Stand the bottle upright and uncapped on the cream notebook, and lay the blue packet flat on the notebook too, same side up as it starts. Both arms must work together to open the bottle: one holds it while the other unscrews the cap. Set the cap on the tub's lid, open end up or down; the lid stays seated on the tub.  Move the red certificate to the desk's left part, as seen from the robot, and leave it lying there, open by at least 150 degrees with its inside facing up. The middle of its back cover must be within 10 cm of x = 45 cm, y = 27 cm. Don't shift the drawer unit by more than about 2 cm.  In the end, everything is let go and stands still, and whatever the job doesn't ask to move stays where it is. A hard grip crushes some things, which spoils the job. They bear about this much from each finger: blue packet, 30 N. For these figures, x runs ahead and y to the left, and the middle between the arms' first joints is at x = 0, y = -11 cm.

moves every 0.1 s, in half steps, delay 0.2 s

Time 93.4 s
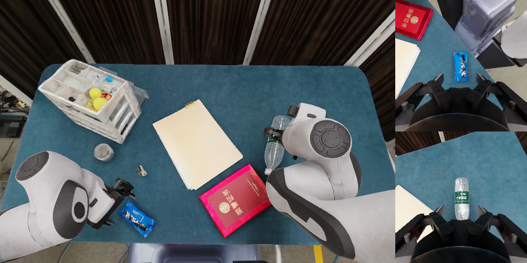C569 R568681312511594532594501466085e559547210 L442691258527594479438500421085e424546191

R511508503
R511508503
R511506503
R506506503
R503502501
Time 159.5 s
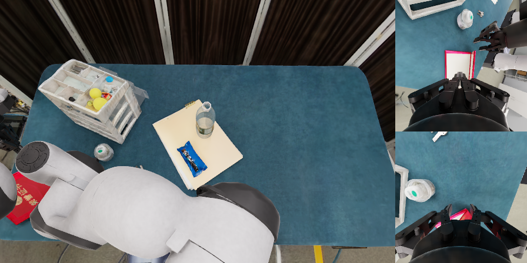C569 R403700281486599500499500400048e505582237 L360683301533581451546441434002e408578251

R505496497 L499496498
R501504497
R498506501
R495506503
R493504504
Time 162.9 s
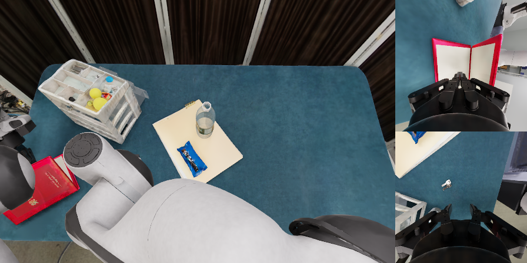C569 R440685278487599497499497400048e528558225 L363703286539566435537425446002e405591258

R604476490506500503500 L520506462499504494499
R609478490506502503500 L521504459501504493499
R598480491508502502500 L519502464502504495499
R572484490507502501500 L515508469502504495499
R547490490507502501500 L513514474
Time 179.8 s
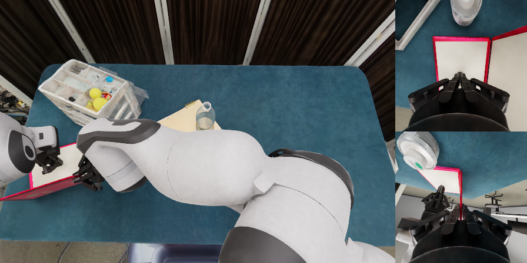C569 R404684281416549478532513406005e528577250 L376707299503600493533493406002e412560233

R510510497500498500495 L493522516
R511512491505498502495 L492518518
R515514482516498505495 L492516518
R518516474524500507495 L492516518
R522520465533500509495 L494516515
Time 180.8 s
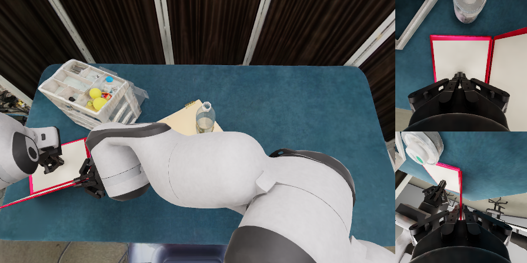C569 R405686276411545490529537412005e529576250 L375709300501600495533495406002e411561234

R530530458540498510495 L501514502
R531530460537498509495 L501514502
R528526468526500506495 L501514502
R526524472523500505495 L501514502
R526522477520500503495 L503514501
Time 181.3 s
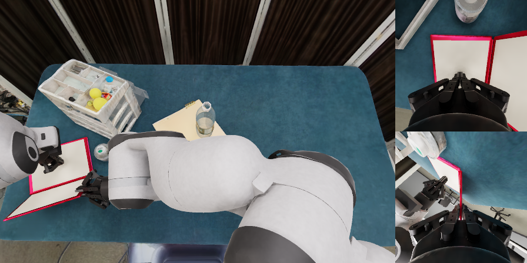C569 R407689271408539499526559423005e529576250 L375709301501600496533495406002e411561234

R526522477520500503495 L501514502
R523518480514500501495 L501514502
R523518480514502501495 L501514502
R523518480515502503495 L503514501
R524518482515502503495 L503514501
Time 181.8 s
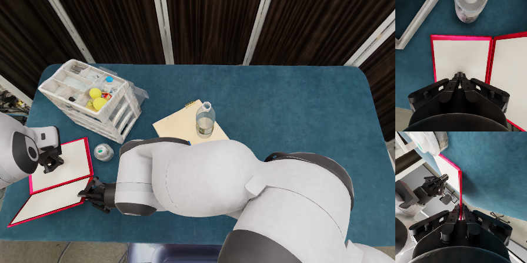C569 R408692268407536503524568431005e527576249 L375709301501600496533495406002e411561234

R524516485510502501495 L501514502
R521512488 L501514502
R522508490 L503514501
R520508491 L503514501
R520508491 L501514502
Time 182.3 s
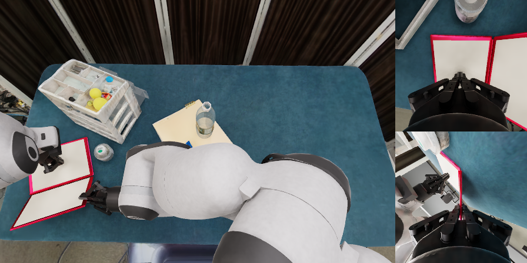C569 R408693267406533505522573436005e526576249 L375709301501600496533495406002e411561234

R520508491 L501514502
R520506491 L503514501
R520506491 L503514501
R519506494 L501514502
R519506494 L503514501
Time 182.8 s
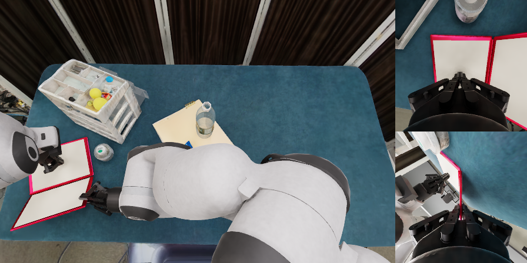C569 R408693267406533506522574436005e526576249 L375709301501600496533495406002e411561234

R519506494 L503514501
R519506494 L501514502
R519506494 L501514502
R519506494 L503514501
R519506494 L501498502
R519506494 L501482502
R519506494 L504470498500500500540
R519506494 L506456494503500501540
R519504494 L513450479508500502540
R519504497 L524444464515500506540
R517504498 L532444446522500506540
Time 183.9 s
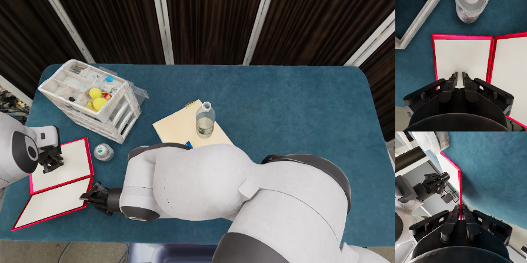C569 R409693267406533506522574436005e526576248 L375708301501600496533496406024e412561233

R516504500 L542444431524500507540
R514504501 L547446424524500507540
R515504503 L544448427523502505534
R514504504 L538450433521504505525
R514504504 L528456448514504504516
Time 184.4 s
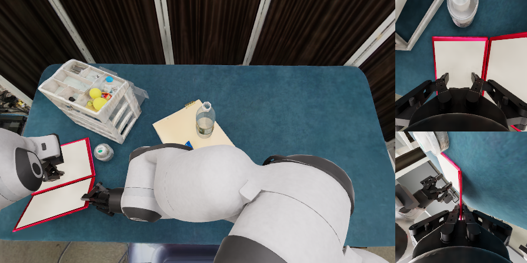C569 R410693266406533506522574436005e527575248 L379705296496599510534511407069e414556227

R514504504 L520460454511504503507
R514504504 L517464461511504503500
R513504502 L518466463511504503500
R513504502 L517468461509504504500
R511504503 L517468461509506504500
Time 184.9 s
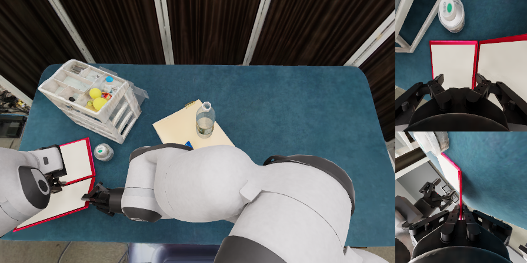C569 R410693266406533506522574437005e527575248 L382702291494598518534519408085e416553221

R511504503 L518468463509506504500
R511504503 L514470467506506503500
R511504503 L509472470504506503500
R511504503 L506472474
R511504503 L505474479
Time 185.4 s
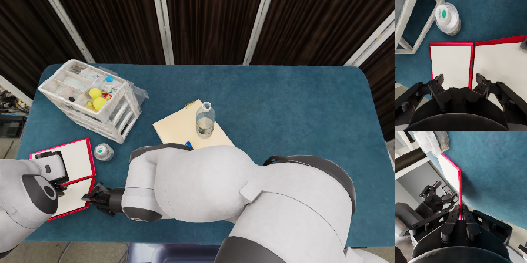C569 R410693266406534506522574437005e527575248 L384701288493597522534523409085e417552219

R509504504 L505476481
R509504504 L505476481
R509504504 L505478484
R509504504 L503480489
R509504504 L503484494
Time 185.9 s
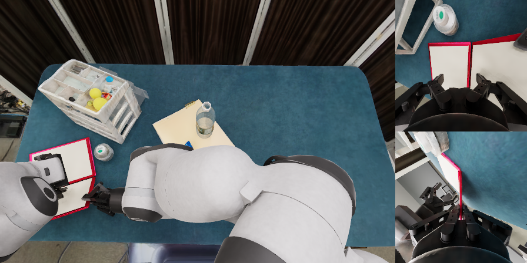C569 R410693266406534506522574437005e527575248 L384700286492597522532524408085e418551217

R509504504 L502492499
R508504502
R508504502 L503504501
R508504502 L502506504
R508504502 L500506504
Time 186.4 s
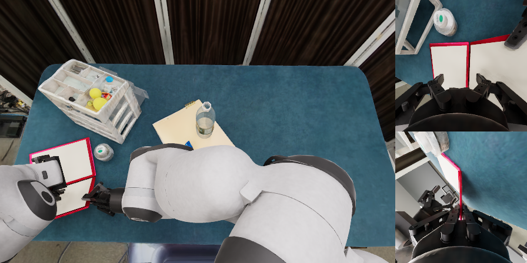C569 R410693266406534506522574437005e527575248 L384697285492597523531525408085e420550214

R508504502 L498504505
R508504502 L498504505
R508504502 L497504506
R508504502 L497502506
R508504502 L498504505
R508504502 L497504504
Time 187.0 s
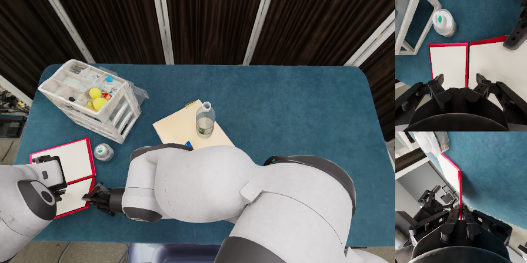C569 R410693266406534506522574437005e527575248 L385697285492597523531524408085e420550214

R508504502 L498506501
R508504502 L498506501
R508504502 L498504501
R508504502
R508504502
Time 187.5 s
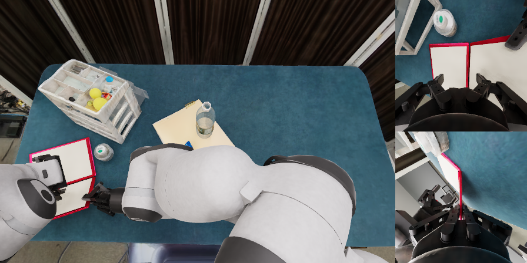C569 R410693266406534506522574437005e527575248 L384698285493597523532524408085e420550214

R508504502
R508504502
R508504502
R508504502496502497531
R508504502496502497531
R508504502496502497529
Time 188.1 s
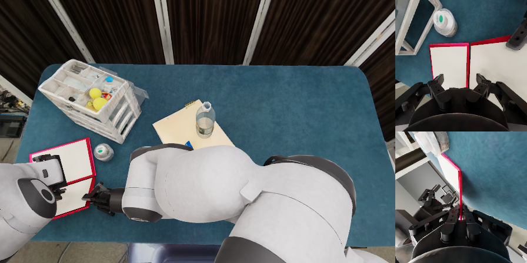C569 R411693266406534506522574437007e527575248 L384698285493597523532524408085e420550214

R495490503499500503519
R483480502500500504510
R480478502
R482478501
R485482502
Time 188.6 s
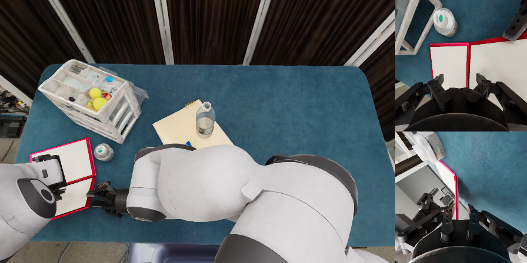C569 R413696267407536507523572435036e527575248 L384698285493597523532524408085e420550214

R492488502
R499494503
hold
hold
hold
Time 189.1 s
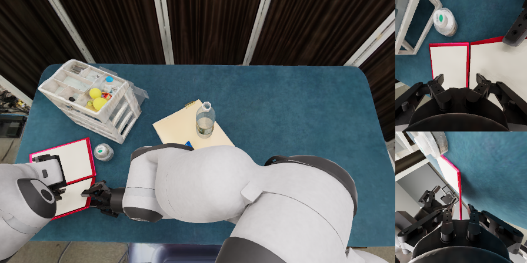C569 R411694267406534507522573435036e527575248 L384698285493597523532524408085e420550214

hold
R514498497
R527492494
R543486495
R557478491
R572470490 L502510495496500500500
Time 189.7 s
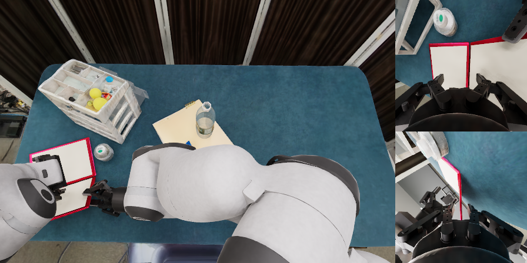C569 R413694268407535507522573435036e529573247 L384698285493597523532524408085e420550215

R585464485 L501520490490502499500
R595458482 L504530486486500496500
R601456481501494502500 L508540482483500494500
R585460480501494502500 L508538486484498493500
R557470480501494502500 L508538489484498491500
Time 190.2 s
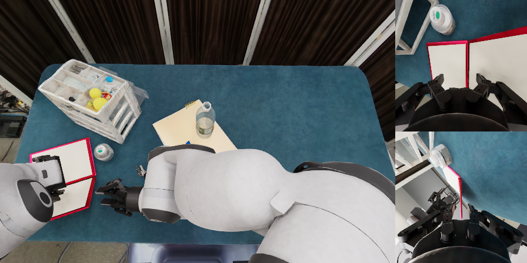C569 R427689268407535509521573435036e534567242 L383700284492598519529521407085e419550215

R531478481500494500500 L507540492482498492500
R510486481498494501500 L507542492479498491500
R500490484499494503500 L507544492479498491500
R499492487499494503500 L507544492479498491500
R500494488501494502500 L507544492479498491500
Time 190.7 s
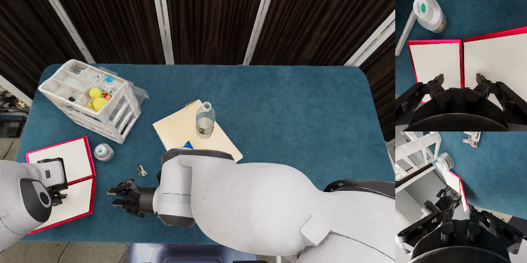C569 R434686267407535509521572435036e538561237 L384705281496599511529511405085e417552219

R502496492 L505542493482496492500
R503496496 L503538496485496494500
L502534499489496497500
L504532498492496498500
L504526500492496498500
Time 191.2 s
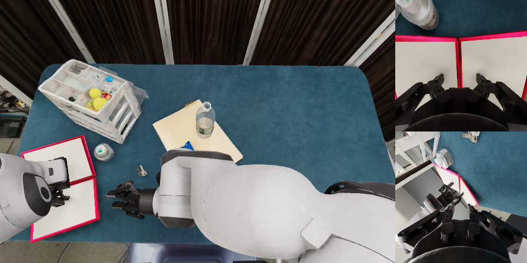C569 R434686265406534506523573435036e538561236 L384710280499600503529503404085e416554224

L504522500495496498500
L503516501495496498500
L503514501495496498500
L504512503
L504512503
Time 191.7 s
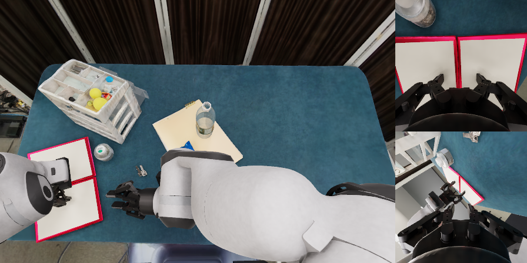C569 R434685265406534506523573435036e538561236 L385712280499600502529502404085e415556226

L503492501
L503472501
L504442500
L506414499
L508414498
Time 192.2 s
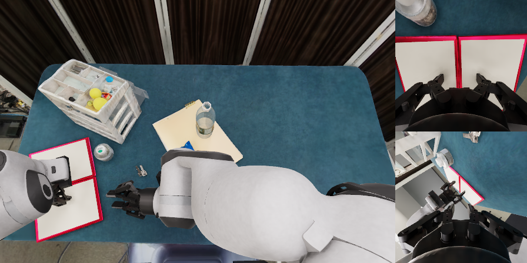C569 R434685265406534506523573435036e538561236 L384711280499600500530500405085e416555224

L513402495
L519398489
L524400485
L526406481
L525418479
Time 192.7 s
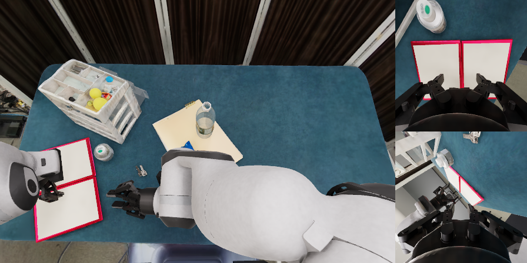C569 R434685266406534506522573435036e538561236 L384697282499600499530499405085e420550214

L524432478
L522444478
L521456479
L519462480
L519468480
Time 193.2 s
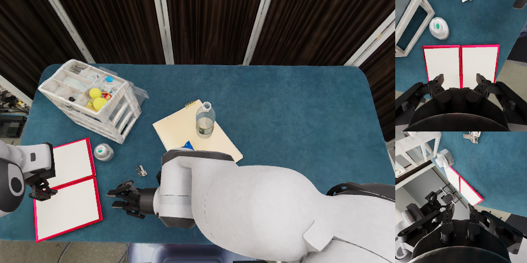C569 R434685266406534506522573435036e538561236 L386686282500600500530500405085e423547202

L517470481
L518470483
L518470483
L516476484
L516482484
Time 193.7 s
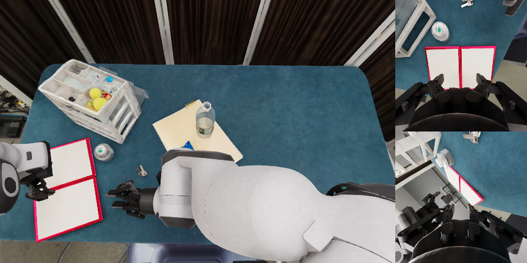C569 R434685266406534506522573435036e538561236 L387682281500600499530500405085e424546198

L515486485
L514490483
L514492483
L514492483
L513492486
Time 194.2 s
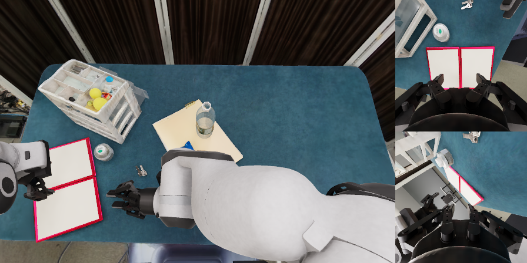C569 R434686265406534506523573435036e538561236 L387680281500600500530500405085e425546196

L509492491
L507494496
L503498501
L501500502
hold
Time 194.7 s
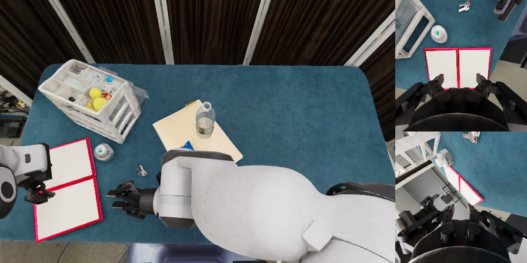C569 R434686265406534506523573435036e538561236 L389679279500600500531500405085e426546193

L496504502
L496504502
L496504502
L496504502
L496504502
L496504502
L496504502
L496504502
L496502502
L496502502
L496500505
L496498505
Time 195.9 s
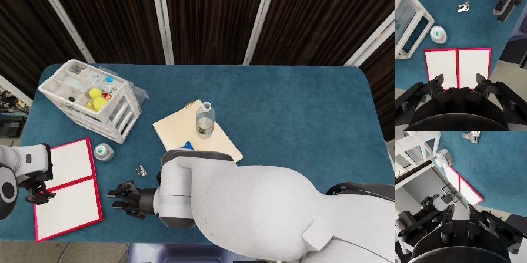C569 R434686265406534506523573435036e538561236 L390679279500600499530499405085e426546193

L496498505
L497498504
hold
hold
hold
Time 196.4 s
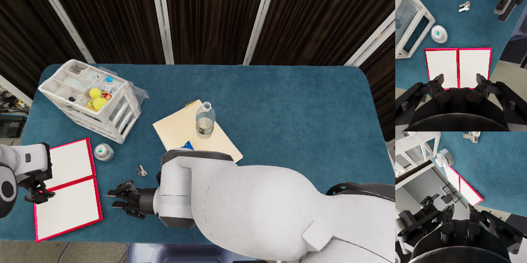C569 R434686265406534506522573435036e538561236 L389679279500600500531500405085e426546194

done
